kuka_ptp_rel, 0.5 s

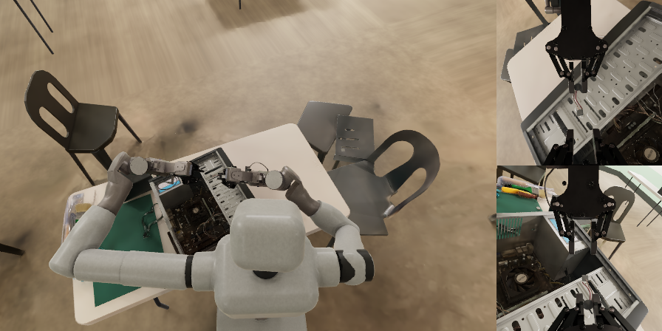R joints 35 20 -48 -113 1 39 39, 396 148 247, 32 85 -42, 90 -15 40, 11. L joints -116 84 116 -105 -40 -9 -64, 395 227 264, 18 -72 -67, -91 15 -40, 24. Camera -161 30 1217, 53 0 -85, -3 -100 -2

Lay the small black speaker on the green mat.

R: PTP_REL {A1 1.46, A2 -2.20, A3 -1.05, A4 2.14, A5 0.03, A6 0.61, A7 0.45}
R: GRIP(0.0)
L: PTP_REL {A1 0.08, A2 0.77, A3 0.02, A4 -0.29, A5 -0.78, A6 0.83, A7 0.39}
L: GRIP(24.2)
